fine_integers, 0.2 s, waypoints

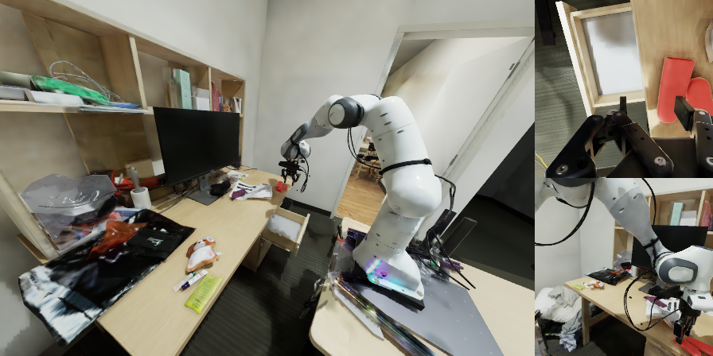R 540 -347 77, 0 1 -100, 100 -1 0, 58. Camera 180 600 554, 46 -79 -42, -83 -54 12
54036,-34744,7671,-22221,-22107,-47,5799

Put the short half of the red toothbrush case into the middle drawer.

56550,-36559,6956,-23122,-21264,112,5812
